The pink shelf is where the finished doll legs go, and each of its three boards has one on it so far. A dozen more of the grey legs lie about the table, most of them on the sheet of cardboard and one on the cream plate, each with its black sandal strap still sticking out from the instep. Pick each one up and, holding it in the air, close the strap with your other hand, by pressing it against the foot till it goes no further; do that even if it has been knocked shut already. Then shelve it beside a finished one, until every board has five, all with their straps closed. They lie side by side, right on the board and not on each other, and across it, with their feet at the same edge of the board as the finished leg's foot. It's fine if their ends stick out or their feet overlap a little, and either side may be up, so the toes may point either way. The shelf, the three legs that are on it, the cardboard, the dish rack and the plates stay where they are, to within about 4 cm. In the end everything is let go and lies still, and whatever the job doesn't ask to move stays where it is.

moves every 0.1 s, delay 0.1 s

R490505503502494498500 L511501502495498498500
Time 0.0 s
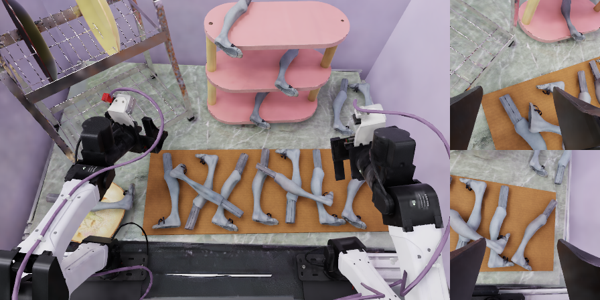C559 R587666354509555583596473508087 L458686385544529585589473464087

R479511505505487495500 L521502504489497497500
R469516508508481492500 L533502505484495495500
R467512511513480491500 L537495507483493494500
R467506514516481491500 L537491508483489494500
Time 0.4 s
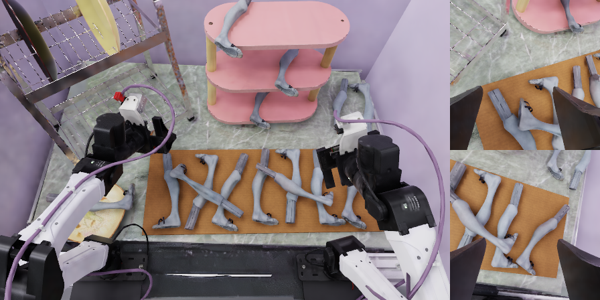C559 R579674354497557582592470524087 L466689384544539581589468467087

R466504515518481491500 L536494507481487494500
R465503514519482491500 L536497506480486495500
R464502513519482492500 L536499504480485495500
R476495512516489495500 L523499503486488496500
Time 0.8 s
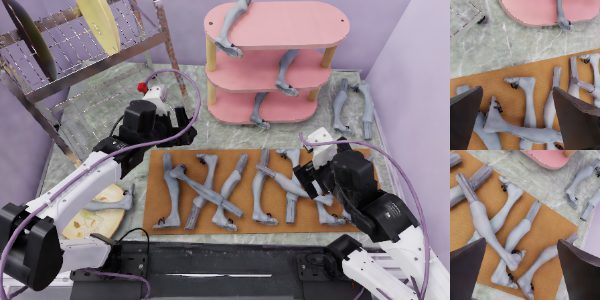C559 R567682355480550584580458544087 L480689385541552575589459480087

R475494511516490496492 L524498501487488496493
R472495508517488496492 L526499500486487496493
R476496507515490497494 L524495503489489496495
R472499503515488496490 L531496500488490496492
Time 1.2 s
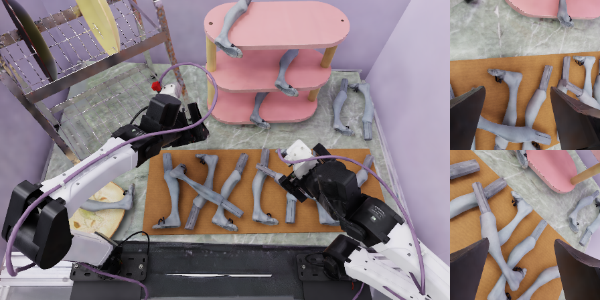C559 R557686356469545584568448553080 L488691385536563569589456494081

R470497503516488497490 L531499498487488497493
R475496503514491498493 L526496500489490497495
R471499500514488497490 L532498497488490497492
R469499499515488497490 L531501495487488497492
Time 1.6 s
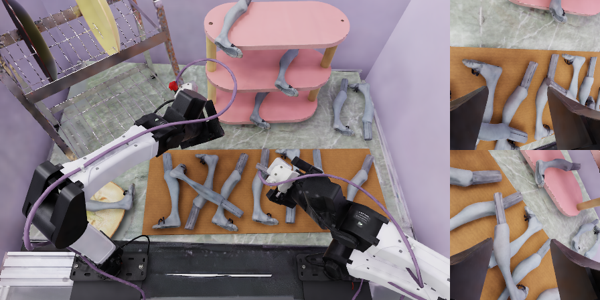C559 R548691354458540581555440558069 L499692384533570563588454505073

R474499500514490498493 L527498498489489498495
R470501495514488497490 L532501494488489498492
R469499495515488498490 L532502492487488498493
R474496496513491500493 L526500495490489498495
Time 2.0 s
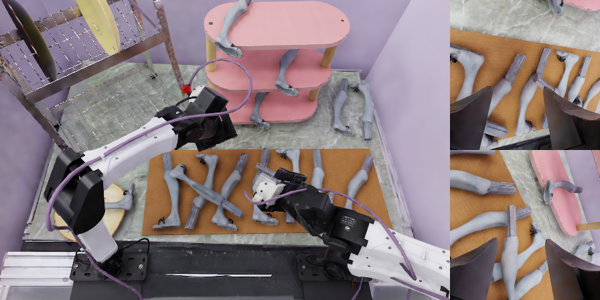C559 R540696352448537577541431560056 L509694383529577557587454518062

R472498492513489499500 L529503492489489498500
R472496491515488499500 L530505490487488499500
R475495492513490500500 L527502493489489499500
R474496490514488500500 L530505489489489499500
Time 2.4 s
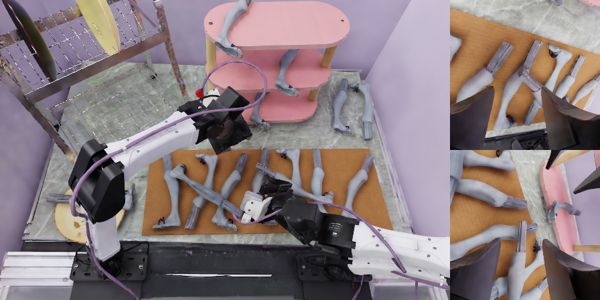C559 R531700347439534571526424559052 L520696381527582550584455531059

R474493490514489500500 L528509484487488500500
R477492491513490501500 L527506486489488499500
R475490489513489501500 L530510483489488499500
R476488490514489502500 L528513479488488500500
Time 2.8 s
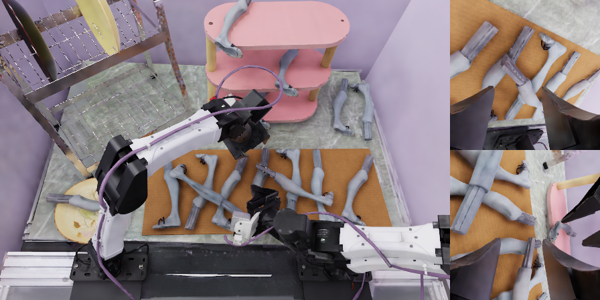C559 R524705343432534565511417555052 L530699377524587543580457542059

R476489490514488502500 L529512479488489500500
R476489489514488502500 L530514476488489500500
R476486490513488502500 L529516473487489500500
R475484489513487503500 L527517471487489500500
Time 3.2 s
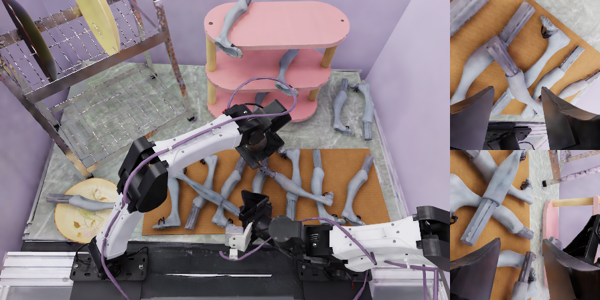C559 R518707339426531560500411546052 L540704372521591536575462553059

R479483492511489504500 L520512476490491500500
R482484493510491504500 L516511478491492501500
R484485493508492504500 L513508481492492501500
R485486493508493504500 L513506484493493500500
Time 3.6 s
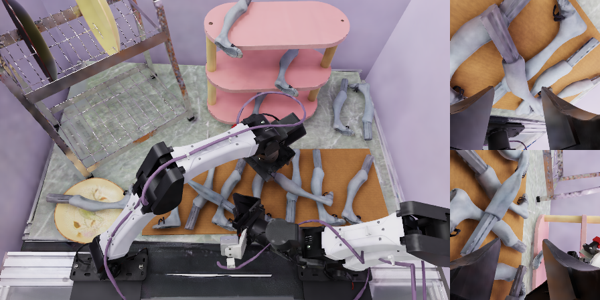C559 R513706337421528555493408538052 L548709365518594530571466562059

R487487494507493504500 L511508483493494501500
R488487495506494504500 L508507484494495501500
R490487496505495504500 L507504487495496501500
R491488496504496504500 L505503488496497501500
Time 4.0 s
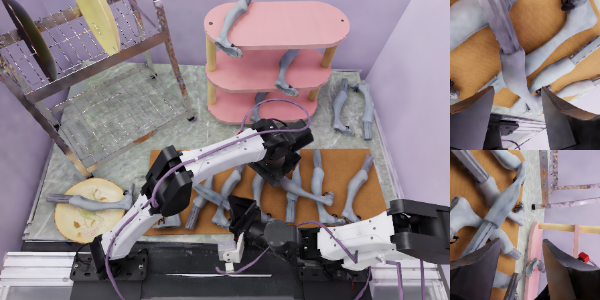C559 R510706336418527551490406533052 L552712362517595526568469567059

R492489496504496504500 L505502489496497501500
R491489496503496504500 L505503489496497501500
R491489496503496504500 L505503489496498501500
R493489497503497504500 L504502490497498501500
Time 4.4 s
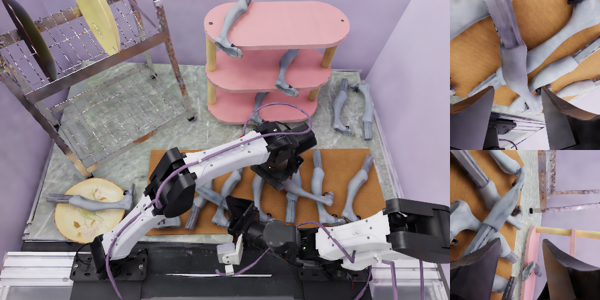C559 R509706335417526550488405530052 L554713360517595525566470569059

R494488498502498505500 L501501492497499501500
R494488498502499505500 L500499494
R495488498501499505500 L499498495
R495489499501499505500 L499498495
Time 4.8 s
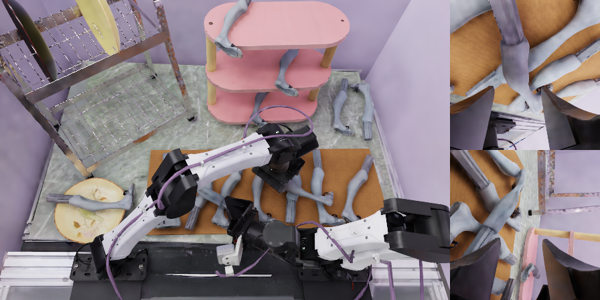C559 R508706335417526549487405529052 L555714359517596523565471570059

R496490500501499505500 L499499495
R497491500501500504500 L499499496
R498494500 L499500496
R499498500 L499501497
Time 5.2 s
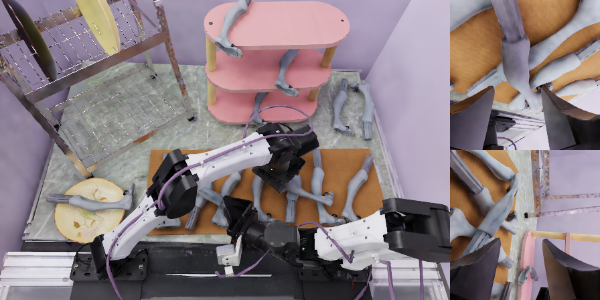C559 R507704335415522548491404528052 L555713358517596523565472571059

L499501498
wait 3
L502509501502500501500
L504517502503500502500
L505522503503500503500
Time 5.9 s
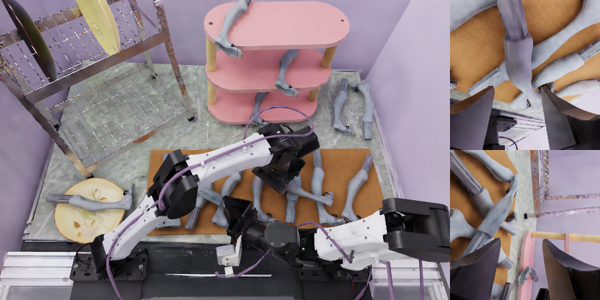C559 R507703334415522548491404527052 L555713357516596522565473571059

L504522504503500503500
L503521507503500502500
L503514509504499500500
L503512510504499500500
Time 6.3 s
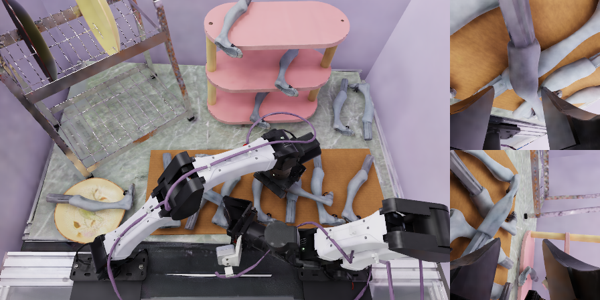C559 R507703334415522548491404527052 L556719356514597521567475570059

L502513510504499500500
L502512509503499500500
L501512509503499500500
L501513509503499501500
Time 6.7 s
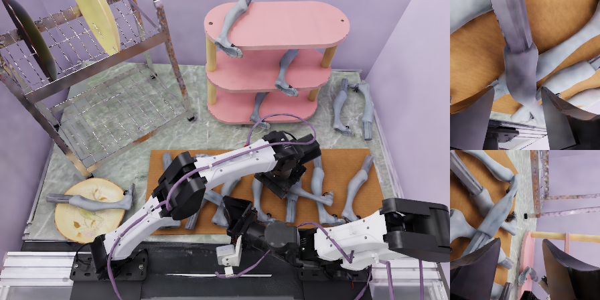C559 R507703334415522548491404527052 L557721357515596522566474570059

L500514509
L500513509
L499509509
L499505508503500500500
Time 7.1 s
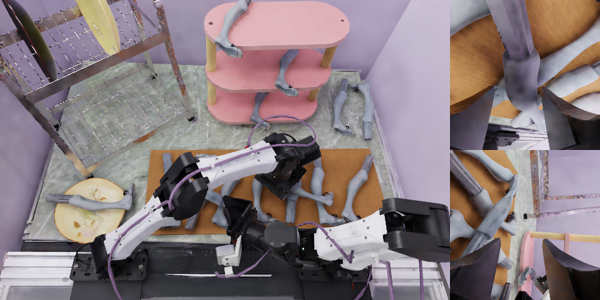C559 R507703334415522548491404527052 L557724357514597522566474570059

L499504508503500500500
L499504508
L498503508
L498502507
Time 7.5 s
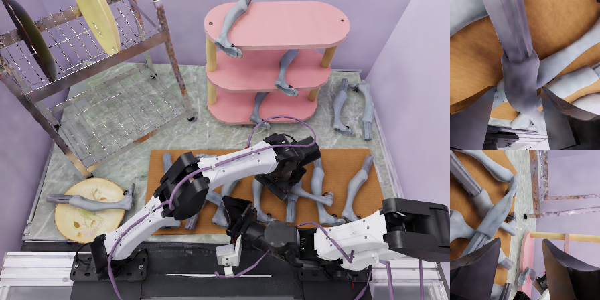C559 R507703335415521548491404527052 L557724358514596523566474570059

L498502505
L499500503
L500499502
hold
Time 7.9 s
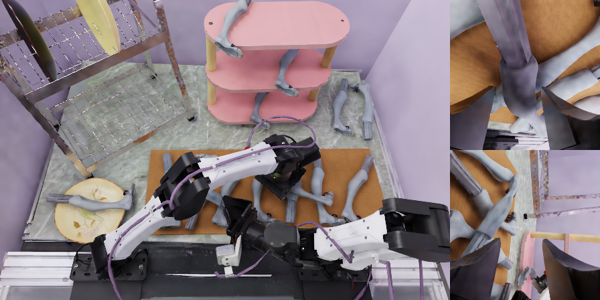C559 R507703335415522548491404527052 L557725359514596524566473570059

L499498501
hold
hold
hold
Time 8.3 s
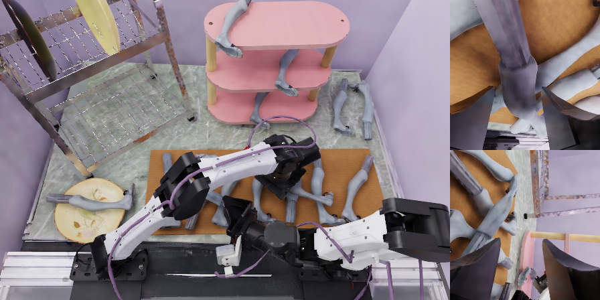C559 R507703335415522548491404527052 L557725359514596525567473569059

hold
L500499500500499500460
L500499500500499500460
L500499499500500500460
L500499499500500500468
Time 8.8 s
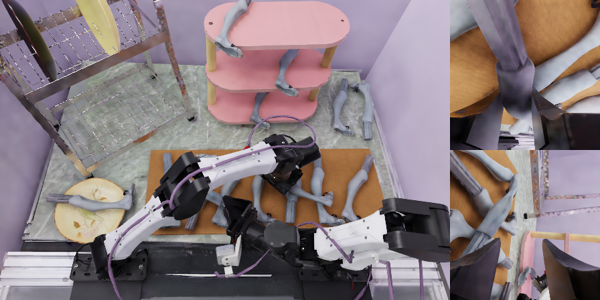C559 R507703335415522548491404527052 L557725359514596525567472569032

L500499499500500500469
L499499499500500500469
R502498501 L498487499
R505496503499501500500 L497475498
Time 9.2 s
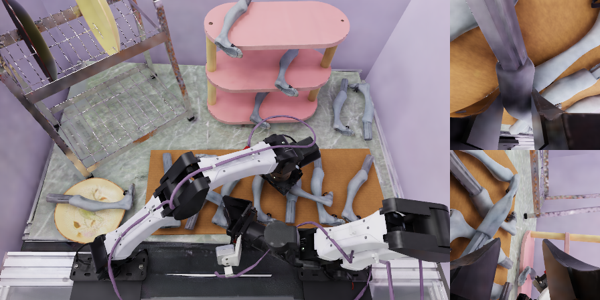C559 R507703335415522548491404527052 L557725359514596525567472569032

R509492505498503501500 L493461501500501499490
R513486507498504503500 L491449506500502497490
R514486509498505503500 L488446509500503495490
R517488512497507503500 L480449517500507493490
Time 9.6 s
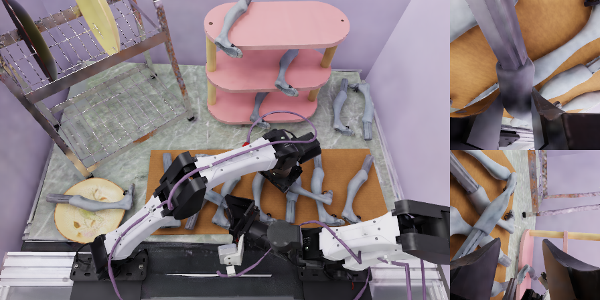C559 R509700335415521549493404528052 L555720359512596524568474569032

R519491514497508502500 L475452522501510489490
R521491515497509502500 L472455525501513487490
R516494512497507501500 L484463519502512487490
R516495511497507501500 L490469520504513485490
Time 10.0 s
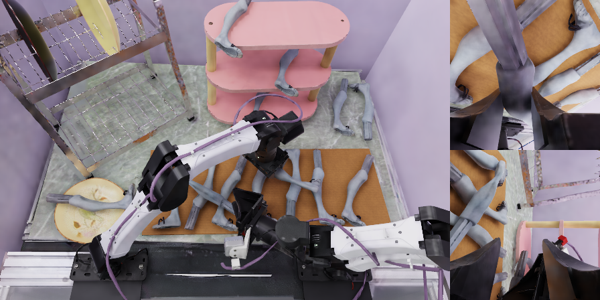C559 R514696338418518554498404529052 L544711367515596522570474567032

R516495511497507501500 L489476518505515484490
R519493512497508502500 L482479518506517484490
R516493510498507503500 L491474517506514484490
R515493509498507502500 L489469523510512482490
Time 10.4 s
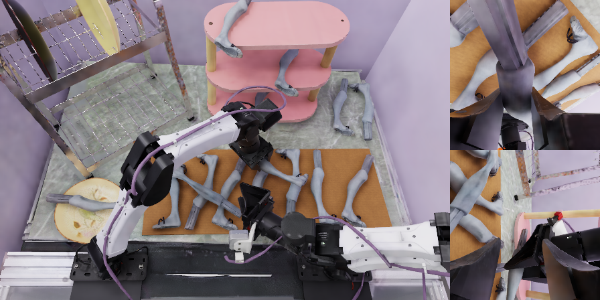C559 R518693340420517558502405531052 L534711372522596519574471560032

R516496509497507502500 L488470521512513481490
R518494510497508502500 L479474518512515482490
R515494509498507502500 L490473515511513484490
R514496508498506502500 L488470517513513482490
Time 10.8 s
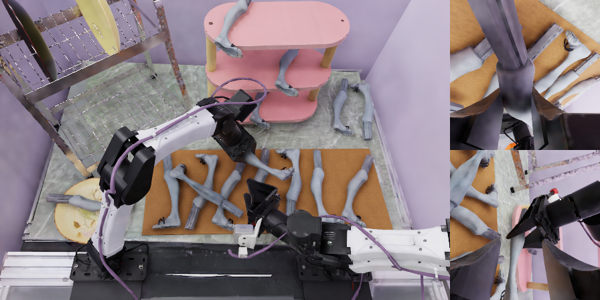C559 R522691342423516562506405532052 L524710378531593521576462553032

R514499507498505501500 L485472513514514482490
R516499508498506501500 L478474507513515482490
R513498507498505502500 L486472508512513483490
R508501507498504501500 L491469508513511483490
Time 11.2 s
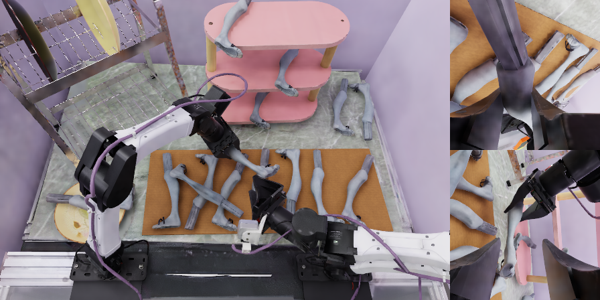C559 R525689343426515565509406532052 L514709380541588523576453545032

R504503508498503500500 L497471503512512483490
R502503508498503501500 L497474497511512485490
R500503507 L499473497510511485490
R498501505 L499473501510509486490
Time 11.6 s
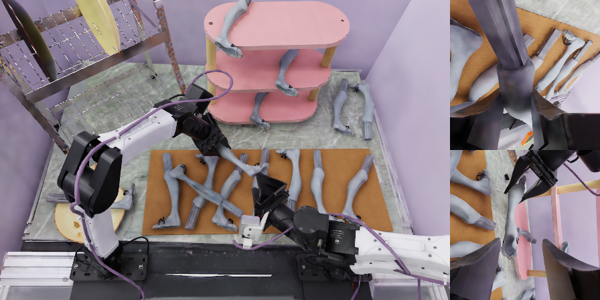C559 R527690345428516568509406532052 L508707381549584525574445538031

R497498505499500503500 L501475501509508487490
R497495504500500504500 L503476501509508488490
R496494504500499505500 L504477500508507489490
R496493503500499505500 L503478500508507489490
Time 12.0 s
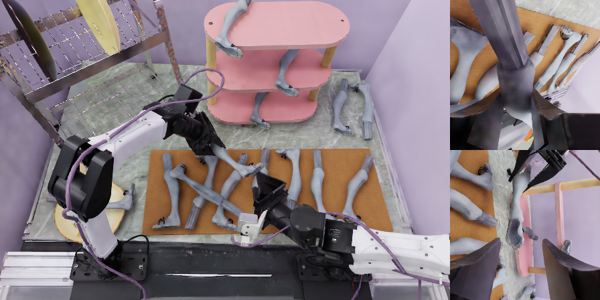C559 R527692347430518569508406533052 L504705380553581526573441534031

R496493503500499505500 L503477500508507489490
R497494502500499505500 L505478501507506490490
R497493501500499505500 L508479502507505490490
R497493501500499505500 L510480501507505491490
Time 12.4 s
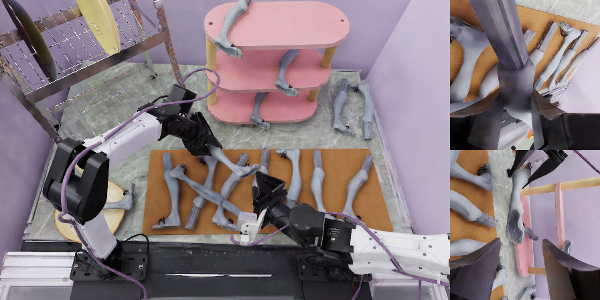C559 R527692347430518569508406533052 L502704380556579526572439532031

R497494501500499505500 L510481501506505491490
R498494501500499504500 L510480502506505492490
R498497501 L510479502506504492490
R499499500 L509481502506504493490
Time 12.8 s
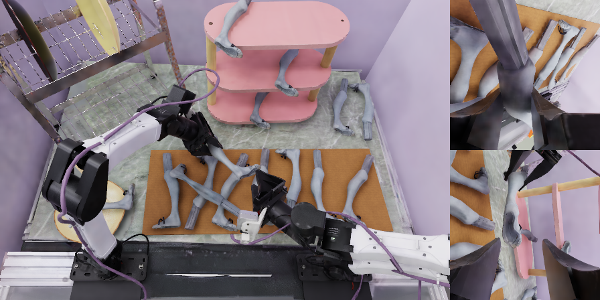C559 R526690348429515569512406533052 L503704380558577526571437530031

L506485502505503494490
L504493502502502497490
hold
L500503500
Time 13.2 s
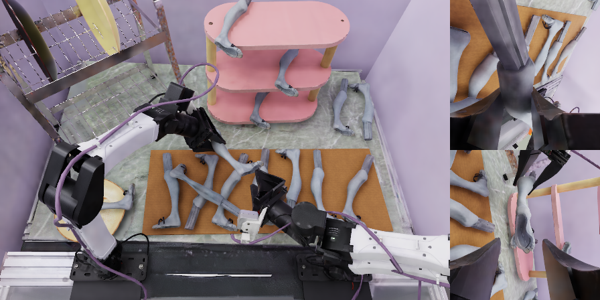C559 R526690348428515568512406533052 L505699380564572528568431525031

L499504501
L499504501
L499504501
L499504501
L500504500
L500503500
L500503500
L500503500
hold
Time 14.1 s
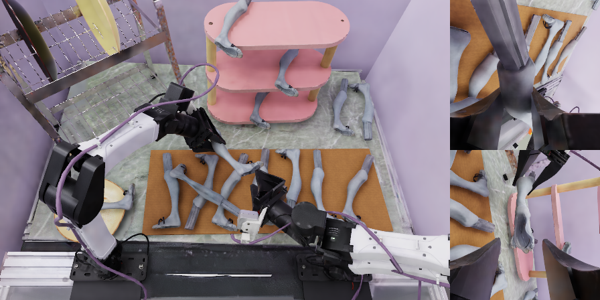C559 R526690348428515568512406533052 L505699380563572527568431525032

hold
hold
L500498501
hold
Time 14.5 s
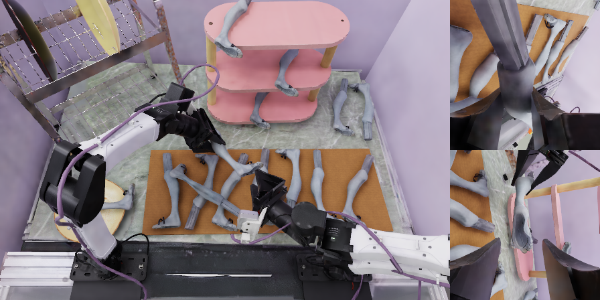C559 R526690348428515568512406533052 L505700380563573527568431526032

hold
hold
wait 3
R494502505
R488503510500501499500
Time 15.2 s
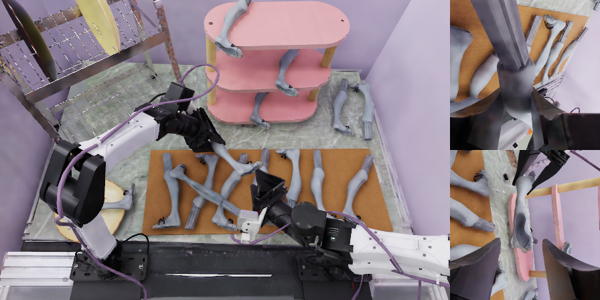C559 R526690348429515568512406533052 L505699380563573527568432526031

R485503513
R486495510501501502500
R486483508503500506500
R486475508504499509500
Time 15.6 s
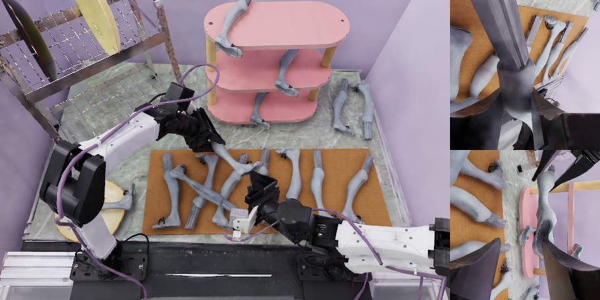C559 R524698351432525569503407537052 L505700380562573527569432526031

R486478509504499508500
R487481509504499507500 L502499499
R486482508504498507500 L503499497
R485481507504498506500 L504498496
